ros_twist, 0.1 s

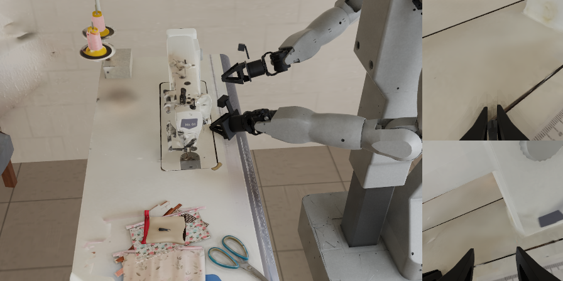R 528 -260 106, 96 -1 -27, -12 -90 -41, 40. L 590 -94 13, 71 -53 -46, -61 -79 -3, 9. Base. Camera 760 1349 1129, -9 -77 -63, -99 11 0

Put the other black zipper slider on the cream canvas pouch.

right_twist: {linear: {x: 0.000, y: 0.000, z: 0.000}, angular: {x: 0.00, y: 0.00, z: 0.00}}
right_gripper: {position: 0.042}
left_twist: {linear: {x: -0.122, y: -0.053, z: 0.008}, angular: {x: -0.02, y: 0.25, z: -0.13}}
left_gripper: {position: 0.000}
cmd_vel: {linear: {x: 0.000, y: 0.000}, angular: {z: 0.00}}
